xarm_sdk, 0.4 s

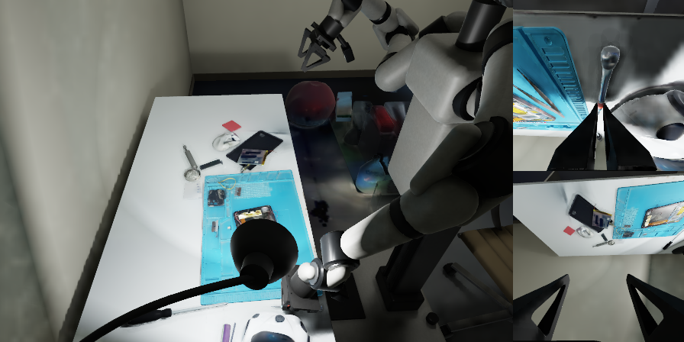R 284 -256 353, 58 -1 -81, 3 100 0, 89. L 372 302 14, 32 0 -95, -4 100 -1, 8. Camera 456 667 762, -3 -74 -67, -100 4 0
right.set_servo_cartesian([283.8, -255.9, 353.1, 179.8, 35.4, 178.2])
right.set_gripper_position(843)
left.set_servo_cartesian([371.7, 302.4, 14.2, -179.2, 18.9, -177.6])
left.set_gripper_position(74)

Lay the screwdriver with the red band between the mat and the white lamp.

left.set_servo_cartesian([377.7, 302.5, 13.9, -179.7, 19.6, -178.4])
left.set_gripper_position(189)
